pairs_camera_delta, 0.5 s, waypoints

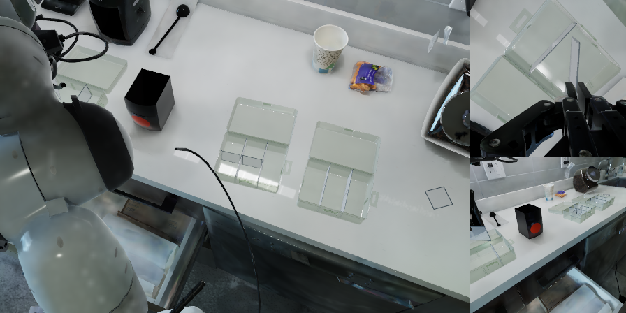R -439 -201 1008, 4 43 90, -93 36 -13, 5. Camera 962, 0 -45 -89

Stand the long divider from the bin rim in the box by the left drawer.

position x=-15 y=+12 z=+34 rotation rx=-1.2 ry=-1.5 rz=+1.6 grip=-5
